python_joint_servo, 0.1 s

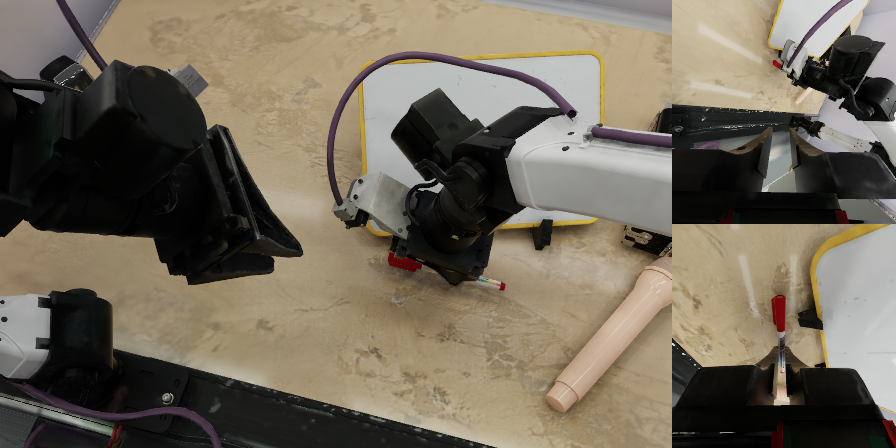R joints 51 105 68 -42 -3 -36, 222 -49 42, 7 17 -98, 100 -4 7, 9. L joints -65 41 53 -61 -15 -90, 100 118 230, 50 -47 -73, 33 -68 66, 29. Camera -137 4 696, 50 12 -86, 25 -97 1
right.servo_j([0.898, 1.827, 1.187, -0.730, -0.048, -0.632])
right.gripper.move(0.009)
left.servo_j([-1.132, 0.710, 0.923, -1.057, -0.255, -1.570])
left.gripper.move(0.029)

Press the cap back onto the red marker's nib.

right.servo_j([0.889, 1.852, 1.174, -0.699, -0.055, -0.643])
right.gripper.move(0.000)
left.servo_j([-1.125, 0.711, 0.921, -1.055, -0.255, -1.569])
left.gripper.move(0.030)
